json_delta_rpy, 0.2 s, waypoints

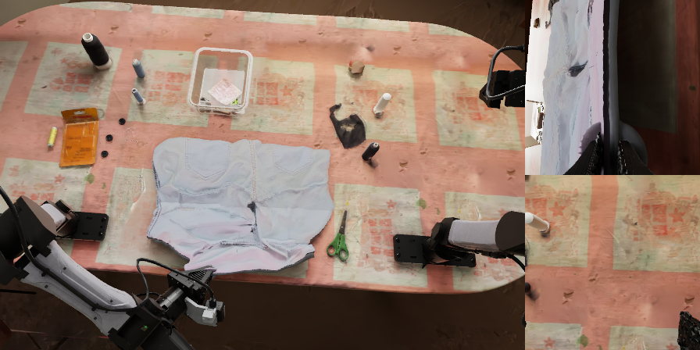R 273 -506 304, 44 2 -90, 2 -100 -2, 94. L -96 85 84, 68 -53 -50, -61 -2 -80, 9. Camera -168 -28 945, 34 1 -94, 7 -100 2

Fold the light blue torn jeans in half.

{"right": {"position": {"x": 0.0, "y": 0.0, "z": 0.1}}, "left": {"position": {"x": 15.1, "y": -1.5, "z": 43.8}, "rotation": {"roll": -0.9, "pitch": 14.1, "yaw": -1.1}, "grip": 0.00}}
